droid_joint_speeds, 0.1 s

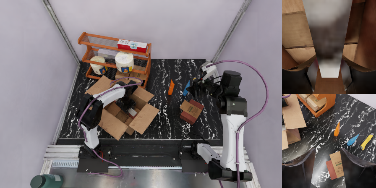R joints -6 59 81 -54 -36 -20, 263 -238 352, 75 52 -42, 57 -82 1, 49. L joints -34 109 77 -61 -3 -80, 261 104 49, 0 7 -100, 73 -69 -4, 44. Camera -159 2 975, 51 3 -86, 1 -100 -2

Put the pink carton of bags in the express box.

[0.00, 0.00, 0.00, 0.00, 0.00, 0.00, 0.45, 0.00, 0.00, -0.01, 0.00, 0.00, 0.00, 0.50]
